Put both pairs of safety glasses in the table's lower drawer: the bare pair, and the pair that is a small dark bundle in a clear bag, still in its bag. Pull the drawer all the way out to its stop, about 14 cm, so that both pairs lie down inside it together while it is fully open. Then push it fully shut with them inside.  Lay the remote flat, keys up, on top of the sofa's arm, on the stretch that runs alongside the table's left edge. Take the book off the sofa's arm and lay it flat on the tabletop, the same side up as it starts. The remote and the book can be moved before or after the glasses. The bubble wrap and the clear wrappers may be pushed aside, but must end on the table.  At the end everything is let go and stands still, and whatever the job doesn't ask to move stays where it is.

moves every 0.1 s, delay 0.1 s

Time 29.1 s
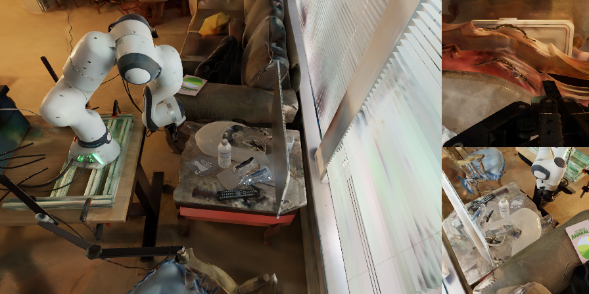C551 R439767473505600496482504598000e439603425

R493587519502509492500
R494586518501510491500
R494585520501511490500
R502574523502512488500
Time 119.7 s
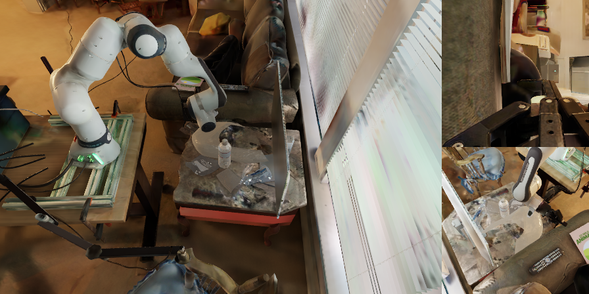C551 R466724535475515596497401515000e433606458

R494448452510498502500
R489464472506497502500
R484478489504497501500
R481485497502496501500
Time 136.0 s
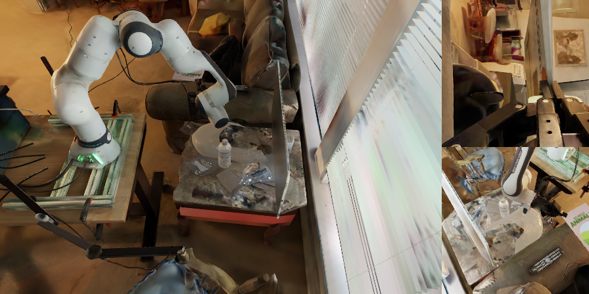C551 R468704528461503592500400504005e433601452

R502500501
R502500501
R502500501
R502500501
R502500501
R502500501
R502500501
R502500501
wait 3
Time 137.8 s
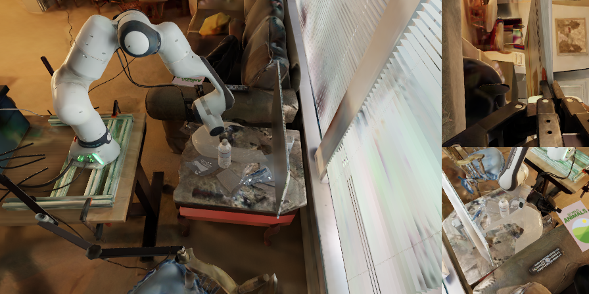C551 R468707516469504595500400504005e433599448

R478489410503517500495
R474491412502515500495
R472492415502514500495
R472494415502513499495
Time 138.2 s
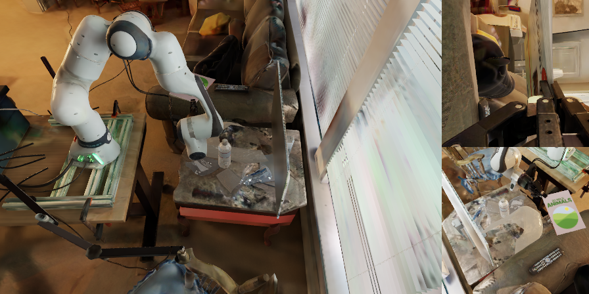C551 R466707488488502599501400503005e433595436

R472496416502513499495
R473498415502513499495
R474500415502513499495
R474503415503512500495
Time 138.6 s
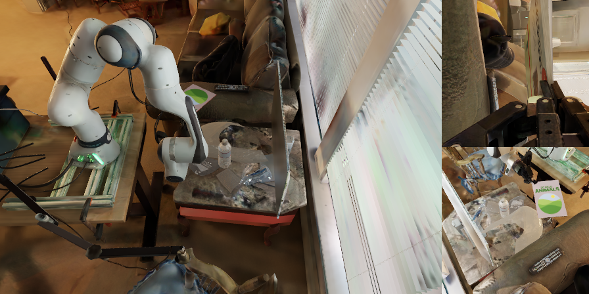C551 R460707461505502600500400502005e434594424

R474505415503512500495
R474507415503512500495
R474509414503511500495
R478512414504510499495
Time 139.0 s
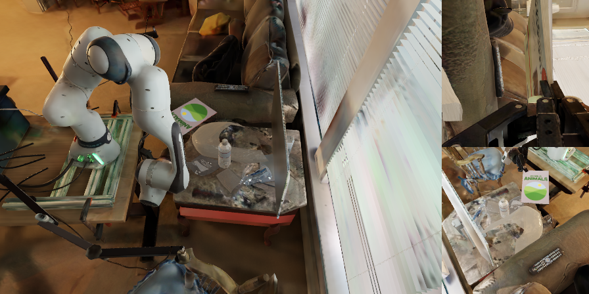C551 R455708435522502598500400502005e435598410

R481515415504509499495
R488522419504508499495
R493528423504508500495
R501536429504506500495
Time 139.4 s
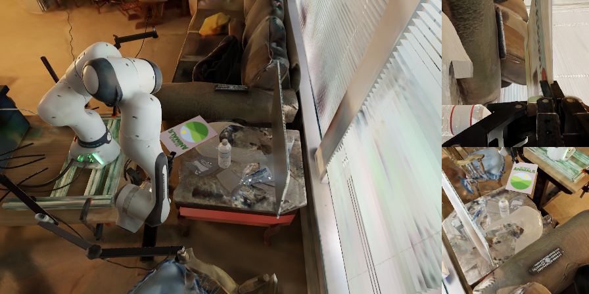C551 R452712409537500593499400501005e436607395

R508542433504506500495
R515550440504506500495
R519555447504506501495
R516560458504506501495
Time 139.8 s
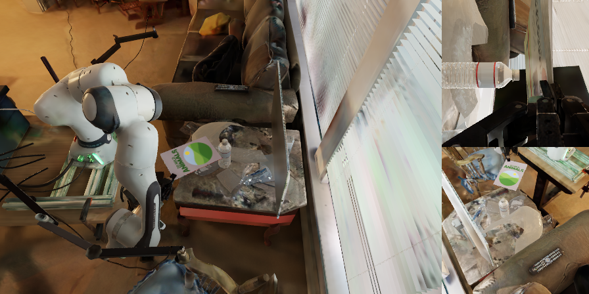C551 R455723389546501589498400502005e435620382

R513563466504505502495
R506567476503505503495
R502571484502505503495
R498575490500505504495
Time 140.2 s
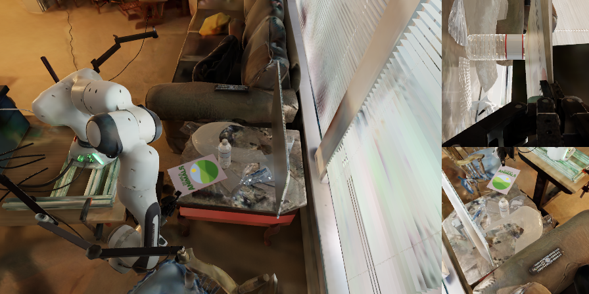C551 R459740379553502585499400503005e434636374

R497577493499505504495
R498571495500504503495
R499564496501504502495
R500552498502502501495
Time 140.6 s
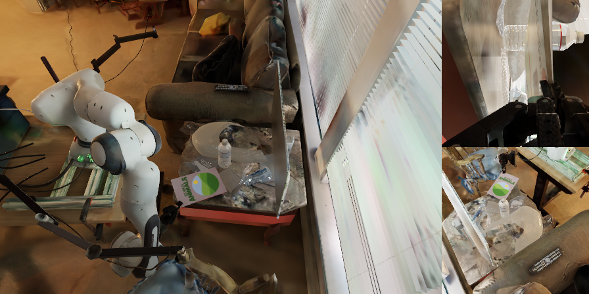C551 R458757378557505582502400505005e432649371

R501543499503501501495e475536483
R502533502504500500495e476528483
R503525504505500500495
R501518508505499500495
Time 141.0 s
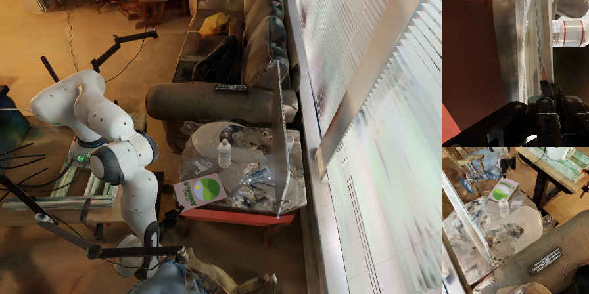C551 R459770378560504580501400504005e427659369

R499515512505498500495
R499513514504497501495
R499511514503497501495e487506490
R498509510502497501495e486503488
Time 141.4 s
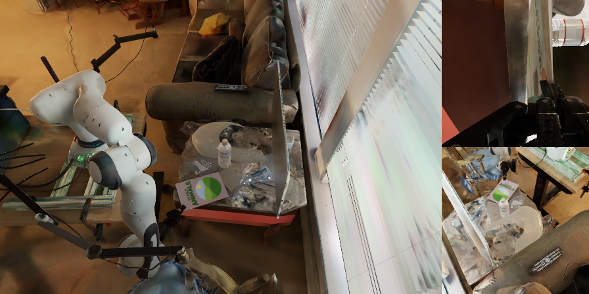C551 R460772381560500580499400501005e425663368

R497508506502498501495
R496506502501499502525
R496505501501498502525
R496505502501498502522
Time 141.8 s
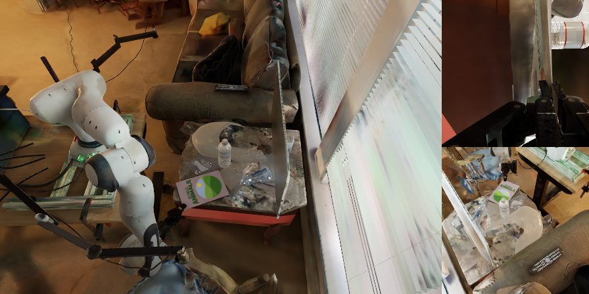C551 R460773382560499580498400500012e424663366

R497505502501498502513
R498503501
R498502500
hold
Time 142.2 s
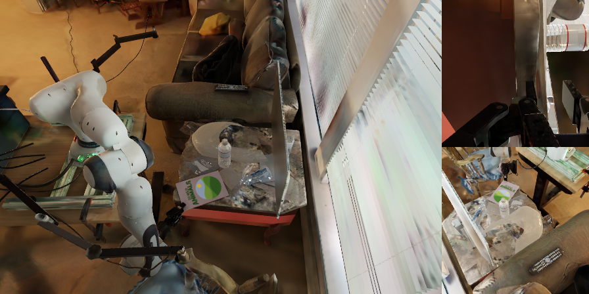C551 R459774383559499581499400499029e422664365

hold
hold
hold
hold
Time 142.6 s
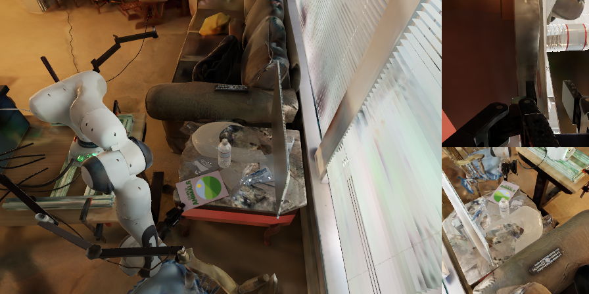C551 R459775382559499581500400499029e421664364

hold
R499500487
R498499473
R502489461
R504479455
R502480467e487492488
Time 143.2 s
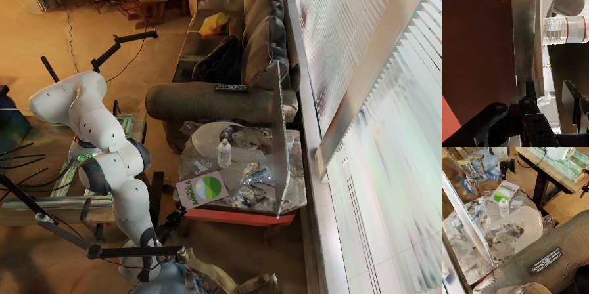C551 R461774376559500580501400500029e420663363

R500483482e491493491
R499489495
R499494502
R500497504
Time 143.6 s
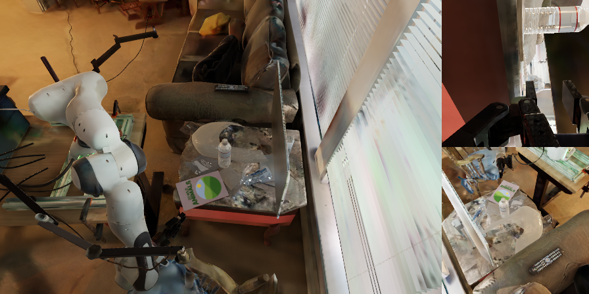C551 R461770369559501581501400501029e417661360

R500497504
R499498502
R498498501
R498498501
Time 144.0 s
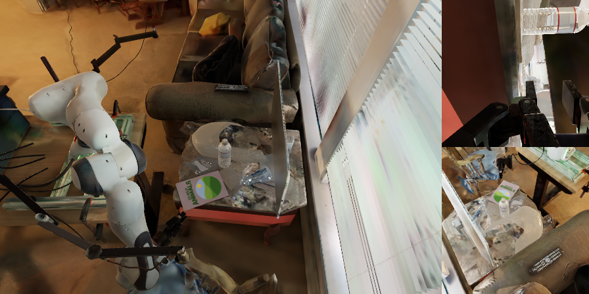C551 R461770369559500581501400500029e417661360

R498499501
hold
hold
hold
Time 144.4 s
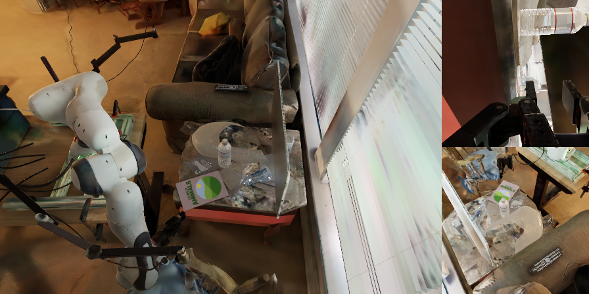C551 R461769370559499581500400499029e417661360

hold
hold
hold
hold
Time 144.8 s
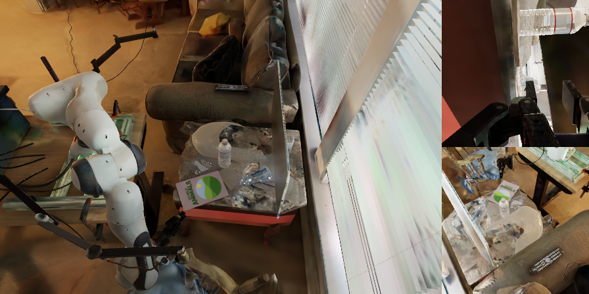C551 R461769370559499581500400498029e417661360

hold
hold
hold
hold
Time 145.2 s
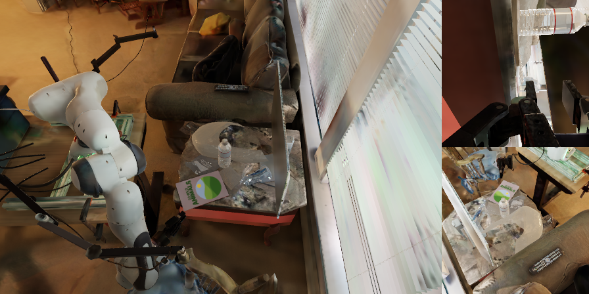C551 R461769370559499581500400499029e417661360

hold
hold
hold
hold
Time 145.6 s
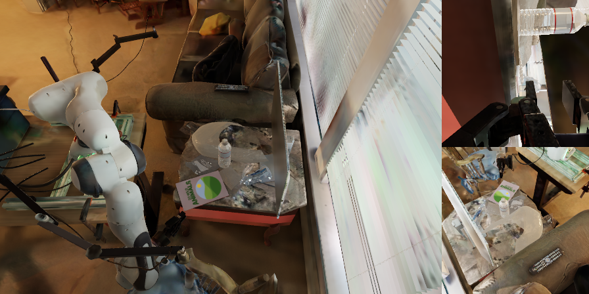C551 R461769370559499581500400499029e417661360

done
